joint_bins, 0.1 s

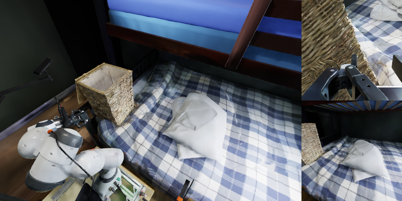R joints 38 -28 60 -149 -47 102 -29, 172 335 420, 92 -24 -30, -35 -85 -40, 55. Camera -107 -417 1258, 58 38 -72, 56 -83 0

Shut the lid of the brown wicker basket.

127 130 131 129 122 129 128 154
